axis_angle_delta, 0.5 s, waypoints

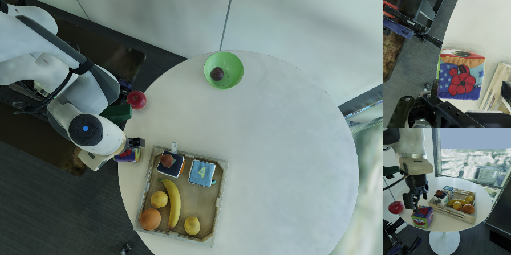R 355 -135 111, -2 3 -100, 89 45 -1, 88. Camera 610 -154 977, -8 19 -98, 92 40 0

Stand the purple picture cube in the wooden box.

position: -0.7 -1.0 -1.1; rotation: -0.48 -0.35 -0.80 3.7; gripper: 8.8
